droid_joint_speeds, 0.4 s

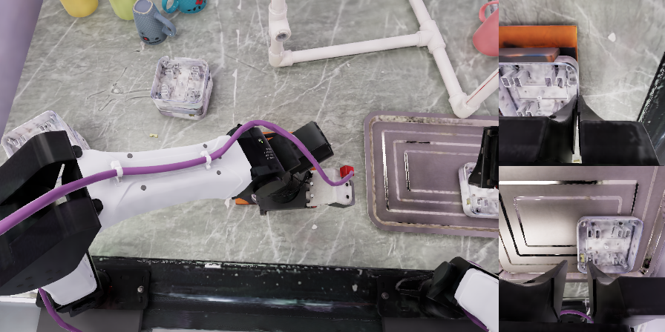R joints -26 69 42 -43 -8 -23, 206 -395 81, 38 -3 -92, -5 -100 1, 30. L joints -61 107 70 -35 9 26, 166 -29 38, 0 -34 -94, -100 -1 0, 2. Camera -2 7 706, 34 3 -94, 3 -100 -2

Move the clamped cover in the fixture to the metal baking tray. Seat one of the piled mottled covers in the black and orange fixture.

[0.00, -0.01, 0.01, -0.01, 0.00, 0.00, 0.65, 0.00, 0.00, 0.00, 0.00, 0.00, 0.00, 1.00]
